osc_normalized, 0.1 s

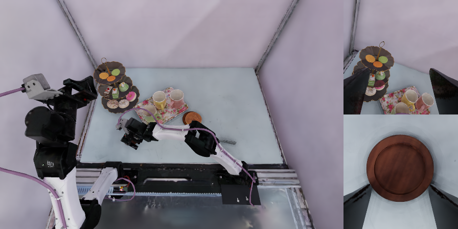R 210 248 18, 23 63 -74, 94 -34 0, 79. L 194 327 521, 98 16 13, 11 -93 36, 84. Camera -176 9 951, 51 2 -86, 1 -100 -2

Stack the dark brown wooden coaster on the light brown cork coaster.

[-0.002, -0.017, 0.025, -0.015, 0.006, -0.009, -0.75, 0.000, 0.000, 0.000, 0.000, 0.003, 0.005, -1.00]
